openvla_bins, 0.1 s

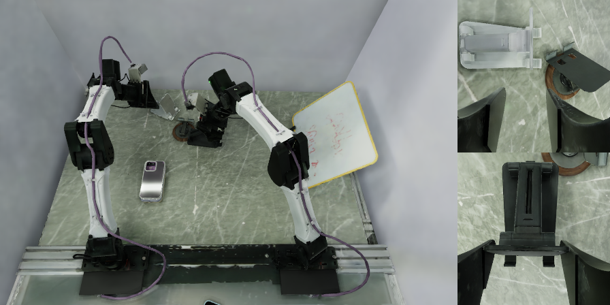R -65 -82 1005, -58 34 74, 12 -86 49, 70. L -303 -188 1098, 59 -7 81, 81 14 -57, 44. Camera 954, 4 -52 -85

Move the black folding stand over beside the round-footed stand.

127 133 136 127 128 127 154 128 128 128 128 128 128 128
